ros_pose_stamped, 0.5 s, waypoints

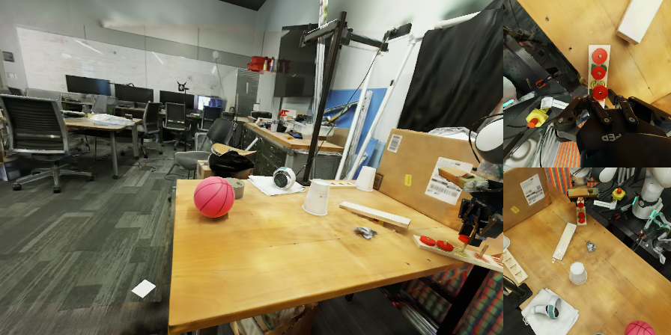R 370 -210 61, 0 0 -100, 80 -60 0, 36. Camera 91 535 330, 91 -30 -29, -28 -95 13
pose: {position: {x: 0.3704, y: -0.2101, z: 0.0613}, orientation: {x: -0.894, y: -0.448, z: -0.001, w: 0.001}}
gripper: {position: 0.0359}

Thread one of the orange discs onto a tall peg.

pose: {position: {x: 0.3698, y: -0.2097, z: 0.0533}, orientation: {x: -0.894, y: -0.448, z: -0.005, w: -0.005}}
gripper: {position: 0.0000}
